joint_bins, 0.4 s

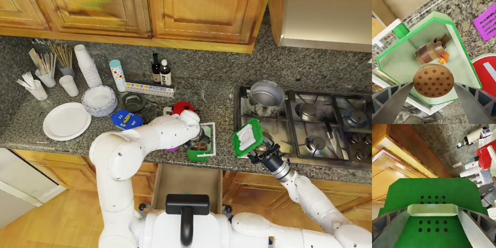R joints -53 15 14 -110 162 53 59, 388 -265 268, 62 72 32, -11 48 -87, 64. L joints -62 -90 56 -100 10 -30 -7, 463 -57 144, 35 -24 -91, 57 82 0, 59. Camera -104 6 1113, 55 1 -83, 3 -100 1

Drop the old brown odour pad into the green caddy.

128 128 128 128 128 128 128 74 128 128 128 128 128 128 128 242
